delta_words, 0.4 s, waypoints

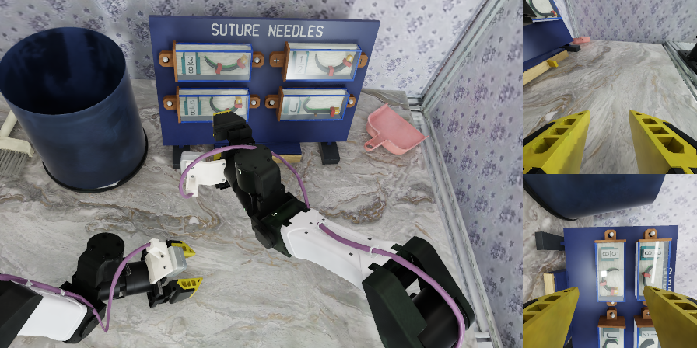R -12 650 469, -42 24 88, -2 -97 25, 81. L -48 785 252, 89 33 31, 33 0 -94, 47. Camera 841, 9 85 51, 99 -11 0

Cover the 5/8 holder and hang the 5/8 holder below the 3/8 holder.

R right 16 up 1 near 16 tipaway 0 close 1 L close 1
